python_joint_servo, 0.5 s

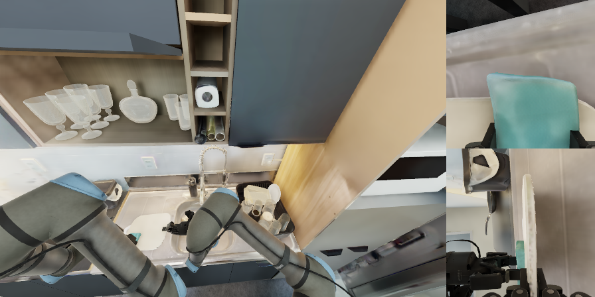R joints -38 -165 -98 63 119 80, 445 301 213, 14 94 -31, -4 -31 -95, 10. L joints -36 -128 -120 -38 80 -117, 399 496 164, -4 -31 -95, 14 94 -32, 67. Camera 27 9 1157, 79 -8 -61, -8 -100 3
right.servo_j([-0.663, -2.876, -1.703, 1.091, 2.082, 1.400])
right.gripper.move(0.010)
left.servo_j([-0.635, -2.238, -2.102, -0.658, 1.389, -2.045])
left.gripper.move(0.067)

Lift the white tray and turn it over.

right.gripper.move(0.000)
left.servo_j([-0.667, -2.187, -2.176, -0.633, 1.380, -2.075])
left.gripper.move(0.027)
